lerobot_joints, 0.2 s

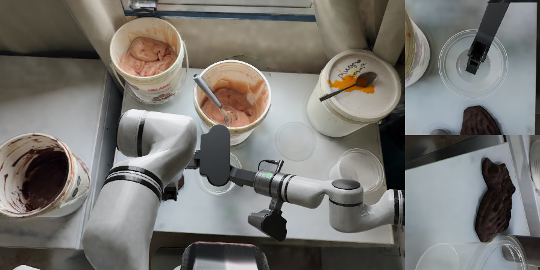R joints 51 61 -156 -123 -146 -20 133, 298 -2 120, 29 69 -66, 27 61 75, 0. L joints -166 -73 68 -99 155 62 -96, 244 94 231, 0 0 -100, -100 -1 0, 33. Camera 127 29 907, 32 1 -95, 3 -100 0
{"right_j1.pos": 51.1, "right_j2.pos": 61.0, "right_j3.pos": -155.9, "right_j4.pos": -123.3, "right_j5.pos": -146.3, "right_j6.pos": -20.1, "right_j7.pos": 133.4, "right_grip.pos": 0, "left_j1.pos": -166.3, "left_j2.pos": -73.0, "left_j3.pos": 68.3, "left_j4.pos": -99.5, "left_j5.pos": 154.6, "left_j6.pos": 61.8, "left_j7.pos": -95.5, "left_grip.pos": 53}

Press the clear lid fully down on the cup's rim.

{"right_j1.pos": 50.8, "right_j2.pos": 61.4, "right_j3.pos": -156.3, "right_j4.pos": -122.9, "right_j5.pos": -146.7, "right_j6.pos": -20.2, "right_j7.pos": 133.2, "right_grip.pos": 0, "left_j1.pos": -166.3, "left_j2.pos": -73.0, "left_j3.pos": 68.3, "left_j4.pos": -99.5, "left_j5.pos": 154.6, "left_j6.pos": 61.8, "left_j7.pos": -95.5, "left_grip.pos": 52}
